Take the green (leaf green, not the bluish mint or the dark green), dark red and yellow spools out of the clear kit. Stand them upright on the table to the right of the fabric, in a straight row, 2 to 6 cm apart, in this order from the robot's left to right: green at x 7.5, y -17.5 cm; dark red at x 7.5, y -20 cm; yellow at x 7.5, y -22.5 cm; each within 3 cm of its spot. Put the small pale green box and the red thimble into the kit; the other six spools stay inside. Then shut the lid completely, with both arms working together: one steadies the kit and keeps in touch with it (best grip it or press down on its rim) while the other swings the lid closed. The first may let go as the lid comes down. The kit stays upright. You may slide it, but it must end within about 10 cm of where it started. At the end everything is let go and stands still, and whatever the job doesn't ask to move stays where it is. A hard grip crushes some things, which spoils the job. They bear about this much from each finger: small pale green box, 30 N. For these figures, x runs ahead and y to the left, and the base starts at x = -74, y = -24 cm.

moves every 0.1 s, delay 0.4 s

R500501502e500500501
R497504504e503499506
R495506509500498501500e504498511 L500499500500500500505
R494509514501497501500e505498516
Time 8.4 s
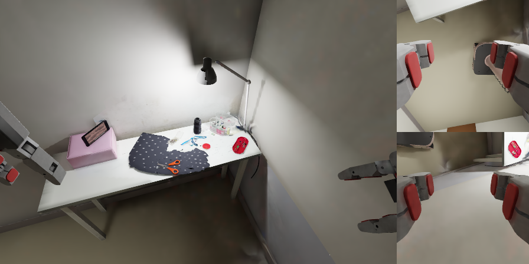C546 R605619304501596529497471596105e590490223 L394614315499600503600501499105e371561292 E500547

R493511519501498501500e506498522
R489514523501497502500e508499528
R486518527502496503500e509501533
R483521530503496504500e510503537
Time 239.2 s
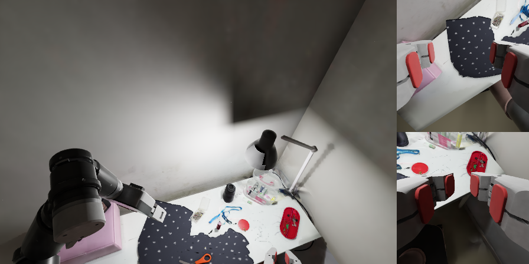C546 R575699288531568566595482475032e599617201 L456668315507598521593501463105e421613269 E500547

hold
hold
hold
hold
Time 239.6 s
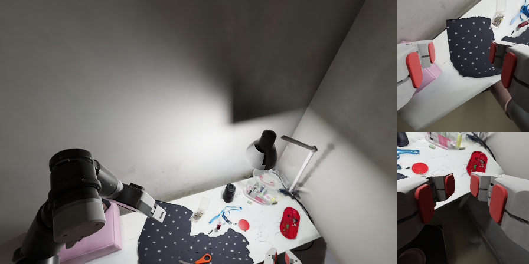C546 R575699288531568566595482475032e599617201 L456668315507598521593501463105e421613269 E500547

hold
hold
hold
hold
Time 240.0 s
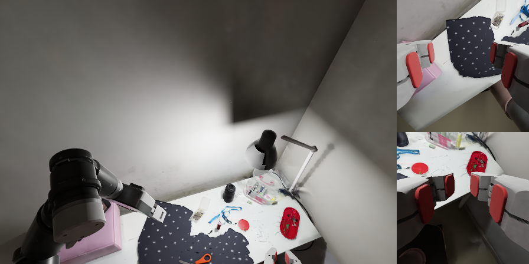C546 R575699288531568566595482475032e599617201 L456668315507598521593501463106e421613269 E500547

hold
hold
hold
hold
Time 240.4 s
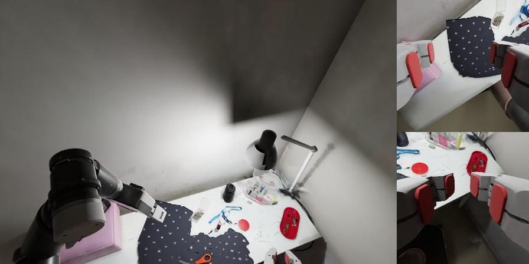C546 R575699288531568566595482475032e599617201 L456668315507598521593501463105e421613269 E500547

hold
hold
hold
hold
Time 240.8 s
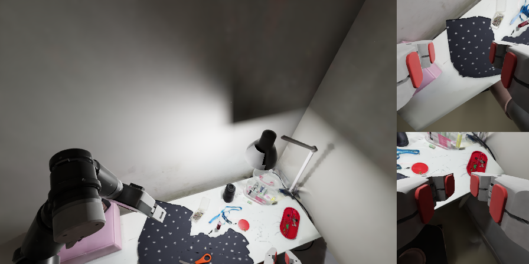C546 R575699288531568566595482475032e599617201 L456668315507598521593501463104e421613269 E500547

hold
hold
hold
hold
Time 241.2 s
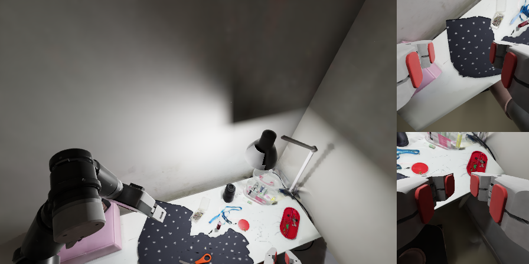C546 R575699288531568566595482475032e599617201 L456668315507598521593501463105e421613269 E500547

hold
hold
hold
hold
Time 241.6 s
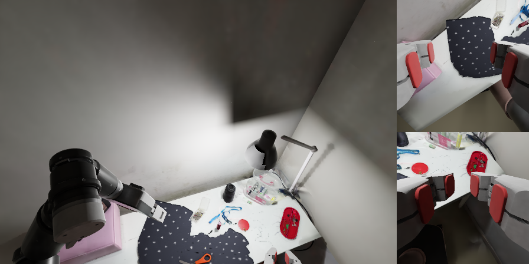C546 R575699288531568566595482475032e599617201 L456668315507598521593501463105e421613269 E500547

hold
hold
hold
hold
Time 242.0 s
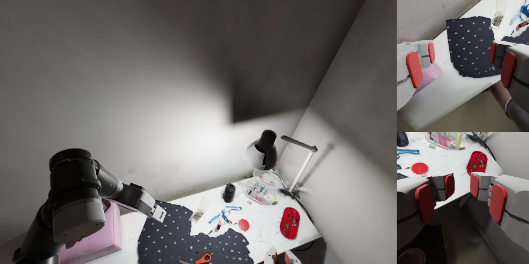C546 R575699288531568566595482475032e599617201 L456668315507598521593501463104e421613269 E500547

hold
hold
R500500506500501501489
R499500512500502503489
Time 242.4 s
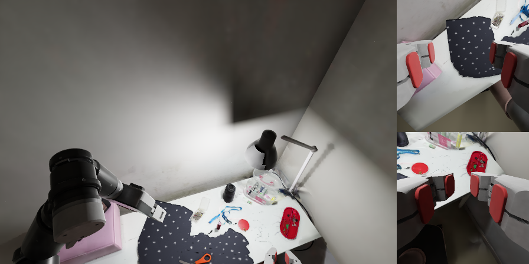C546 R575699288531568566595482475032e599617201 L456668315507598521593501463105e421613269 E500547

R500499514499502504500
R500499514499502504500
R500498514500502503500
R500498514499501503500
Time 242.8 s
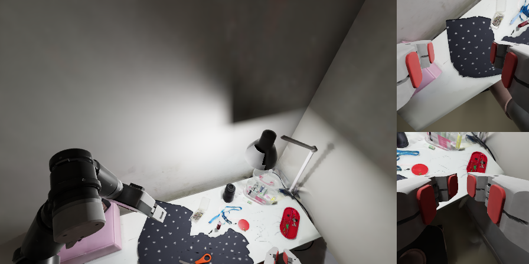C546 R575699290531569566595483474021e599618202 L456668315507598521593501463105e421613269 E500547

R500499509
R500499510500501503500
R500499513500502504500
R501498515500502503500
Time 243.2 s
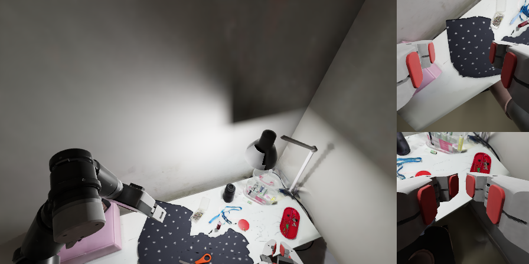C546 R574698295529572564595488471020e600619205 L456668315507598521593501463104e421613269 E500547

R500499514499502503500
R500499514499502504500
R500499515499501504500e506505517
R500499510e506504516
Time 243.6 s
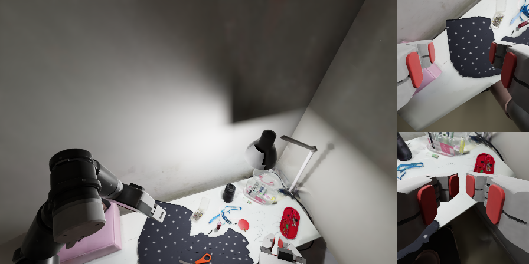C546 R574698300526573563595492469020e601621209 L456668315507598521593501463105e421613269 E500547

R500498511500501502500
R499499514500502503500
R500498515500502503500
R500498514499502504500
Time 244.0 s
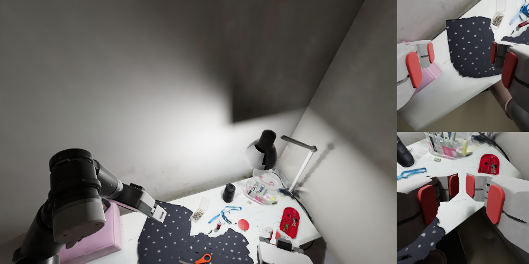C546 R574698306524576561595497467020e602622214 L456668315507598521593501463105e421613269 E500547

R501499514499502504500e507502518
R501499515499501503500e507502519
R500498513500501503500
R500498512500502503500
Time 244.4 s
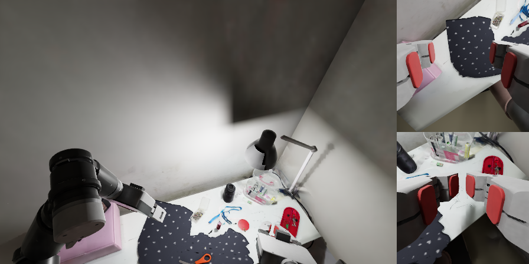C546 R573698311521577560594501465020e603623219 L456668315507598521593501463104e421613269 E500547

R500499513499502503500
R500499515499502504500e507500518
R500499514499501504500e508499519
R501498515500501503500
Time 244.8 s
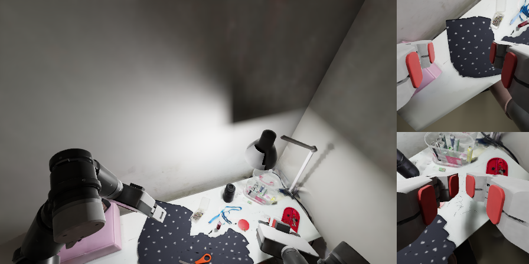C546 R573698317519579558593505463020e605624225 L456668315507598521593501463106e421613269 E500547

R500498515500502503500
R500499512499501503500
R500499512499501503500e506498515
R500499514500502503500
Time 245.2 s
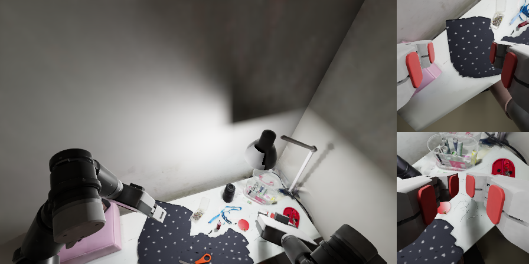C546 R573697323515581557591510461020e607624232 L456668315507598521593501463105e421613269 E500547

R500498515500502503500
R500499514499502504500
R500499515499502504500
R501499514499501503500
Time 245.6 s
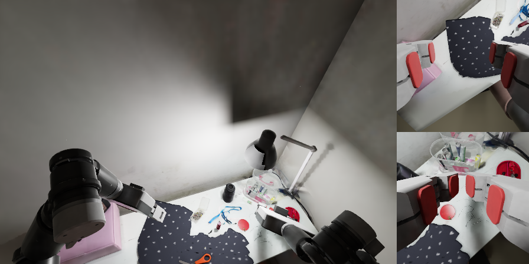C546 R572697328512582555590514459020e608624237 L456668315507598521593501463105e421613269 E500547

R501499512499501503500e506496513
R500499512499502503500e505496513
R500498514500502503500
R500499514500501503500
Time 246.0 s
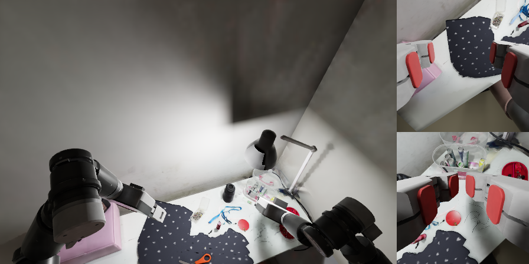C546 R572697334509584554588519456020e609623242 L456668315507598521593501463106e421613269 E500547

R501499514499501503500
R500499514499502504500
R499499514499502504500
R500499512499501503500
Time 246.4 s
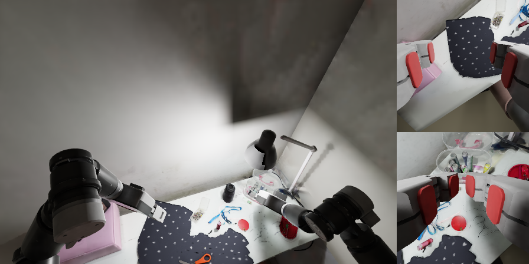C546 R572696340506585553586522454020e610622247 L456668315507598521593501463105e421613269 E500547

R500500512500501503500
R500501513499502503500
R499502513499502503500
R498501513500501503500
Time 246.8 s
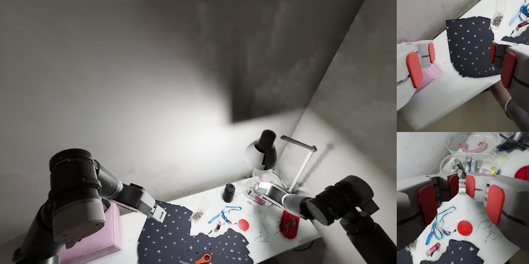C546 R571696345503586551584526452020e611621251 L456668315507598521593501463105e421613269 E500547

R499502511499501503500
R500501510
R500501509500501502500
R499501506
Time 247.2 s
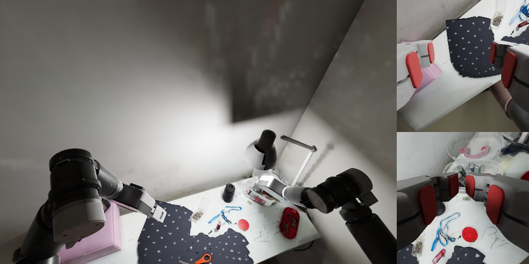C546 R572697351500586550581529449020e611620254 L456668315507598521593501463106e421613269 E500547

R499502505499501501500
R499502506
R498502506500501502500
R498502505
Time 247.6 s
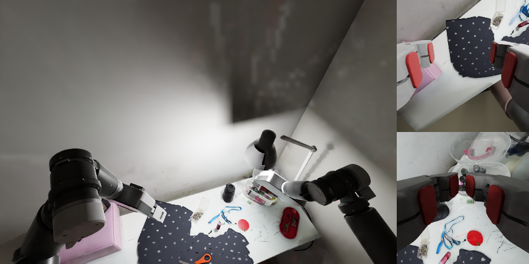C546 R572698355498587550580531448020e610619256 L456668315507598521593501463105e421613269 E500547

R499502504
R499502504499500501500
R499502504
R500501504
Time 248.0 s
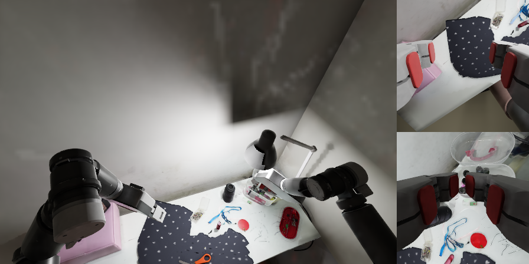C546 R571698357497587549578533447020e609619258 L456668315507598521593501463104e421613269 E500547

R499501503500501501500
R499501503
R499501503
R500501502
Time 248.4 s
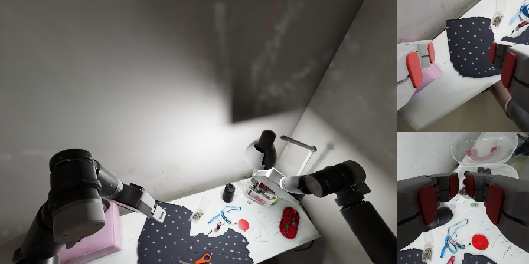C546 R571699359496587548578533446020e609618259 L456668315507598521593501463105e421613269 E500547

R500501502
R499501502
R499501502500500501500
R499502501
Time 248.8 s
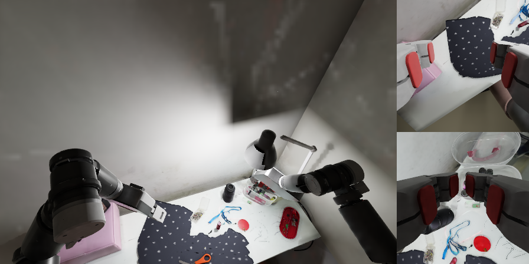C546 R570700360496587548577534446020e608618260 L456668315507598521593501463105e421613269 E500547

R500502501
R499501502
R499501502
R499501502500500501500
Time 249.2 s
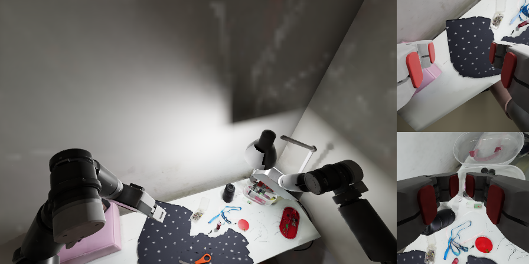C546 R570700361495587548577535446020e607618260 L456668315507598521593501463105e421613269 E500547

R500501502
hold
hold
hold
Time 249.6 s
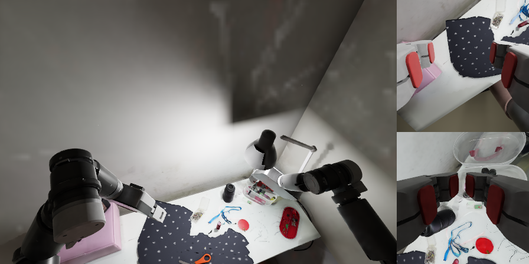C546 R570701362495587548576535446020e607618260 L456668315507598521593501463106e421613269 E500547

hold
hold
hold
hold
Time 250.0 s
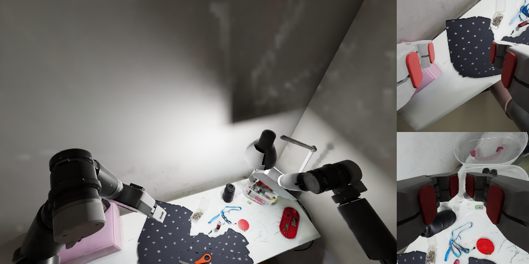C546 R569701362494587548576535446020e607618260 L456668315507598521593501463104e421613269 E500547

hold
hold
hold
hold
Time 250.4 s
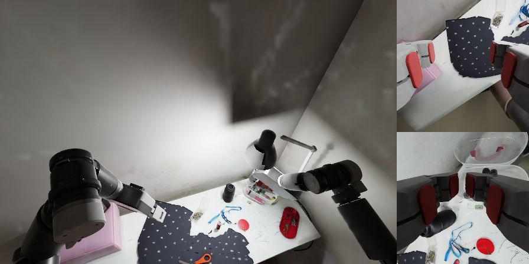C546 R569701362494587548576535446020e607618260 L456668315507598521593501463105e421613269 E500547

hold
hold
hold
hold
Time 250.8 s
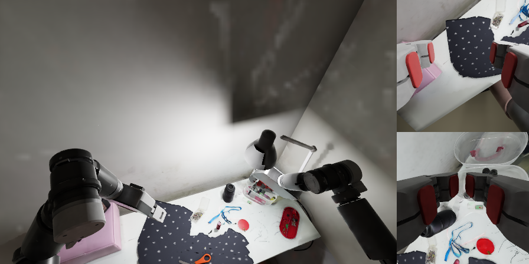C546 R569701362494587548576535446020e607618260 L456668315507598521593501463105e421613269 E500547

hold
hold
hold
hold
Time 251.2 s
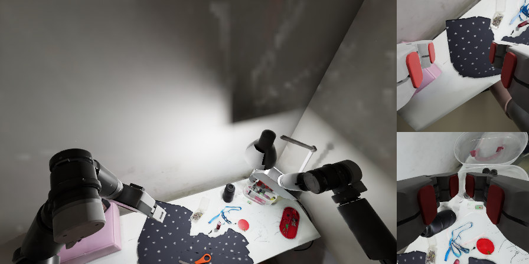C546 R569701362494587548576535446020e607618260 L456668315507598521593501463105e421613269 E500547

hold
hold
hold
hold
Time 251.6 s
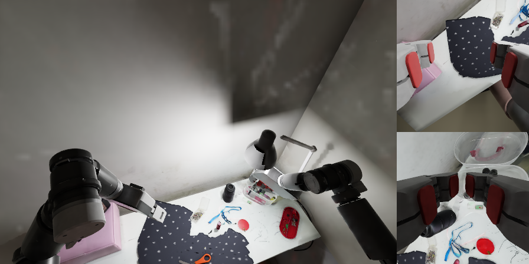C546 R569701362494587548576535446020e607618260 L456668315507598521593501463106e421613269 E500547

hold
hold
hold
hold
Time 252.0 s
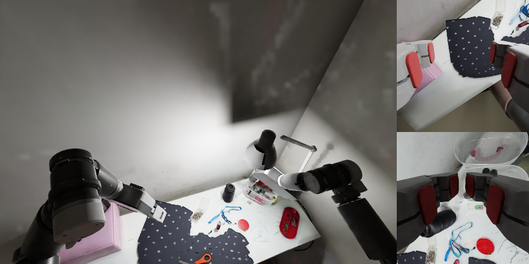C546 R569701362494587548576535446020e607618260 L456668315507598521593501463105e421613269 E500547

hold
hold
hold
hold
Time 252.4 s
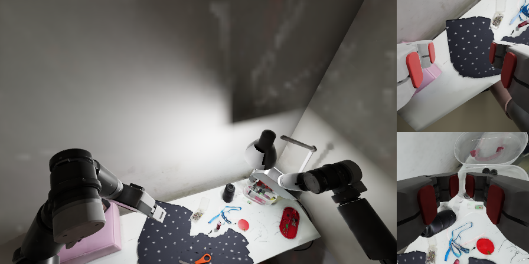C546 R569701362494587548576535446020e607618260 L456668315507598521593501463105e421613269 E500547

hold
hold
hold
hold
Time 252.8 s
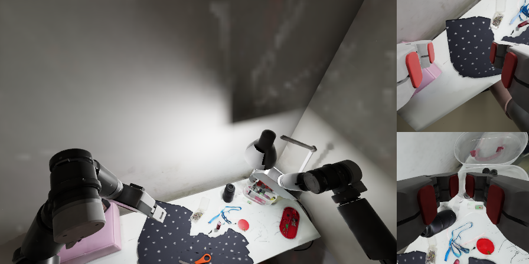C546 R569701362494587548576535446020e607618260 L456668315507598521593501463106e421613269 E500547

hold
hold
hold
hold
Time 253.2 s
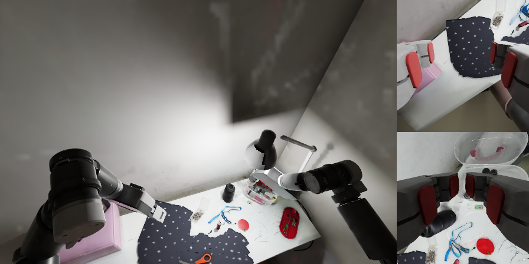C546 R569701362494587548576535446020e607618260 L456668315507598521593501463105e421613269 E500547

hold
hold
hold
hold
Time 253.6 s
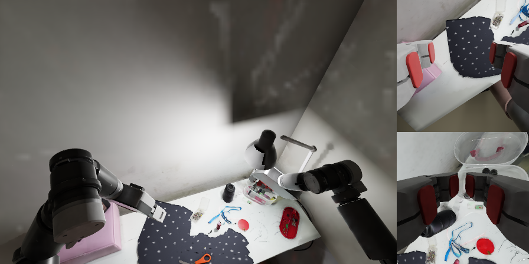C546 R569701362494587548576535446020e607618260 L456668315507598521593501463104e421613269 E500547

hold
hold
hold
hold
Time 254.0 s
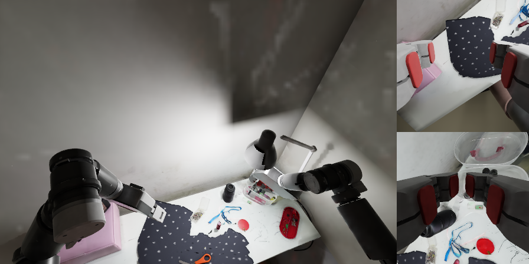C546 R569701362494587548576535446020e607618260 L456668315507598521593501463105e421613269 E500547

hold
hold
hold
hold
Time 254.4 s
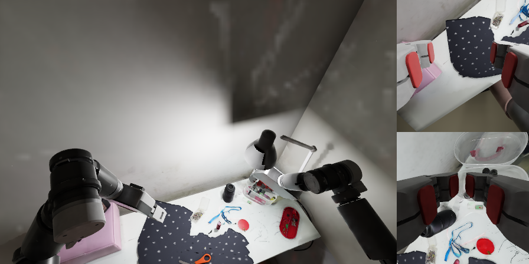C546 R569701362494587548576535446020e607618260 L456668315507598521593501463105e421613269 E500547

hold
hold
hold
hold
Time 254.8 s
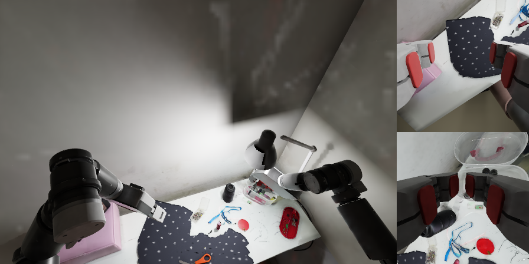C546 R569701362494587548576535446020e607618260 L456668315507598521593501463104e421613269 E500547

hold
hold
hold
hold
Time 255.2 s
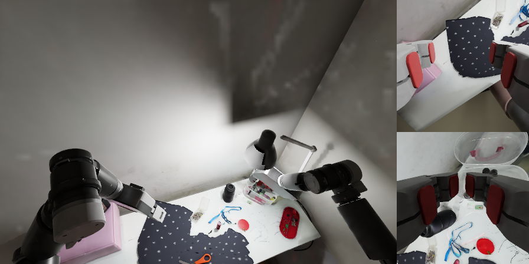C546 R569701362494587548576535446020e607618260 L456668315507598521593501463105e421613269 E500547

hold
hold
hold
hold
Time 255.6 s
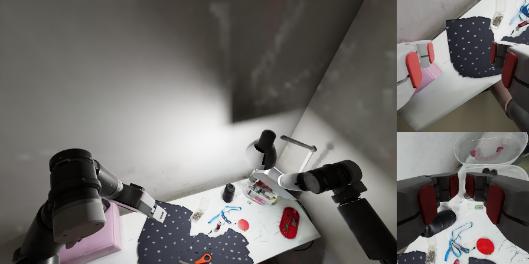C546 R569701362494587548576535446020e607618260 L456668315507598521593501463105e421613269 E500547

hold
hold
hold
hold
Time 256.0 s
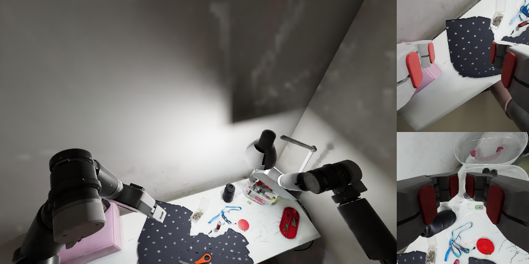C546 R569701362494587548576535446020e607618260 L456668315507598521593501463104e421613269 E500547

hold
hold
hold
hold
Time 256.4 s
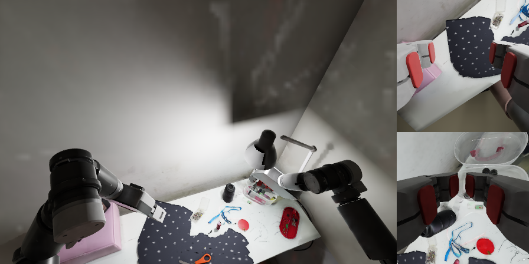C546 R569701362494587548576535446020e607618260 L456668315507598521593501463105e421613269 E500547

hold
hold
hold
hold
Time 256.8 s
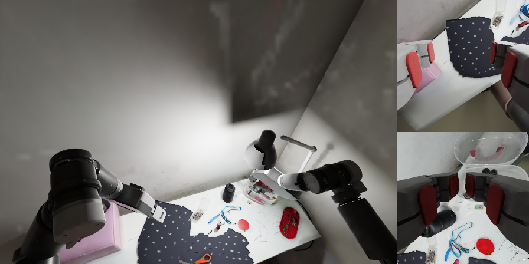C546 R569701362494587548576535446020e607618260 L456668315507598521593501463106e421613269 E500547

hold
hold
hold
hold
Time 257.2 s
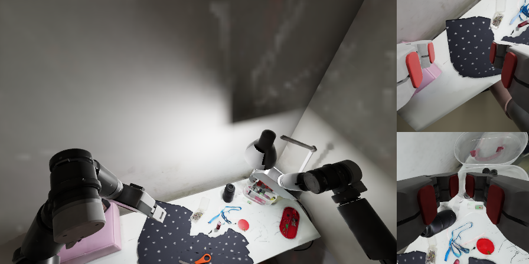C546 R569701362494587548576535446020e607618260 L456668315507598521593501463104e421613269 E500547

hold
hold
hold
hold
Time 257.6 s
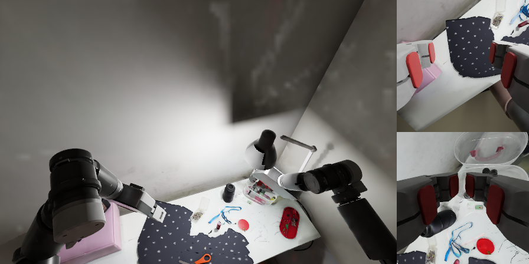C546 R569701362494587548576535446020e607618260 L456668315507598521593501463105e421613269 E500547

hold
hold
hold
hold
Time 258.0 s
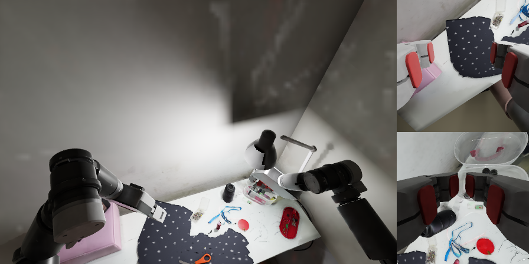C546 R569701362494587548576535446020e607618260 L456668315507598521593501463105e421613269 E500547

hold
hold
hold
hold
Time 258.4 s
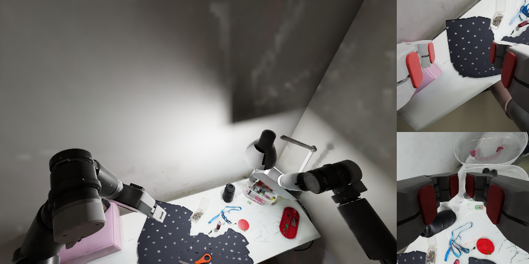C546 R569701362494587548576535446020e607618260 L456668315507598521593501463104e421613269 E500547

hold
hold
hold
hold
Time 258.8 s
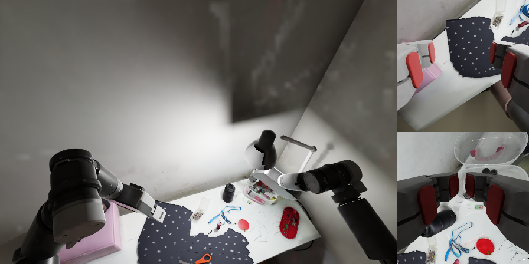C546 R569701362494587548576535446020e607618260 L456668315507598521593501463105e421613269 E500547

hold
hold
hold
hold
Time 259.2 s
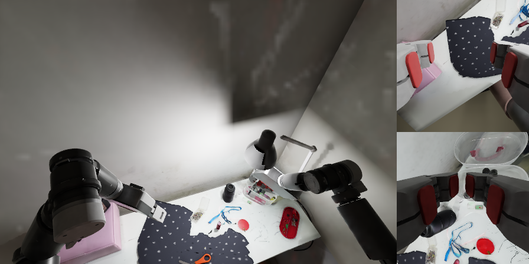C546 R569701362494587548576535446020e607618260 L456668315507598521593501463105e421613269 E500547

hold
hold
hold
hold
